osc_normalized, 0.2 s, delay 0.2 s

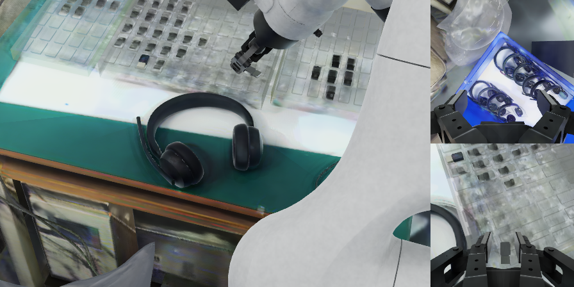R 544 -482 68, 48 12 -87, 35 -94 6, 30. L 335 244 312, 2 0 -100, -100 3 -2, 85. Camera -178 17 874, 56 -34 -76, -52 -85 0

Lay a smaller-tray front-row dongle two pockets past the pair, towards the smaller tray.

[-0.007, -0.003, -0.009, 0.000, 0.000, 0.000, 0.29, 0.000, 0.000, 0.000, 0.000, 0.000, 0.000, -1.00]
